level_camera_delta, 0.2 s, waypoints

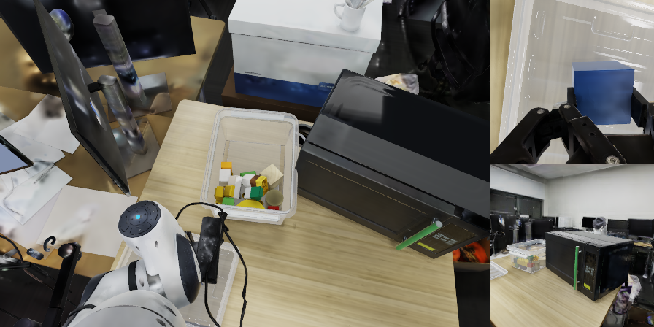R -134 820 145, 9 99 -6, -5 -5 -100, 53. Camera 889, 0 88 48, 100 0 0

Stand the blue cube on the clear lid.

R497505510502500500460
